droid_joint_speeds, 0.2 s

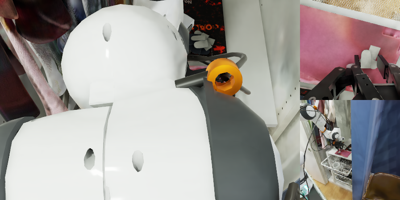R joints 32 31 -14 -116 10 146 -18, 562 192 37, -1 0 -100, -50 86 0, 34. Camera 149 61 869, 41 15 -90, 31 -95 -2

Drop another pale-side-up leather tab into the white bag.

[-0.01, 0.05, 0.01, 0.02, 0.02, 0.03, -0.01, 0.62]
